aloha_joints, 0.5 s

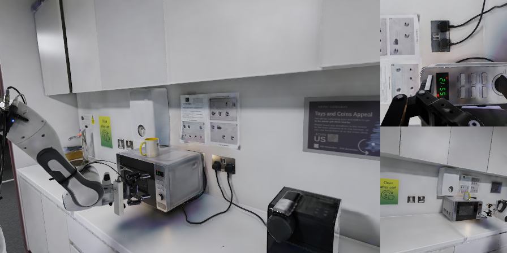R joints -8 -11 8 -154 -151 127 74, 566 -74 181, 92 -39 -4, -4 1 -100, 88. Camera -82 -803 580, 79 59 -14, 60 -80 -4
[-0.131, -0.195, 0.145, -2.693, -2.628, 2.209, 1.300, 1.00]

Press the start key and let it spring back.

[-0.124, -0.208, 0.130, -2.697, -2.633, 2.223, 1.300, 1.00]
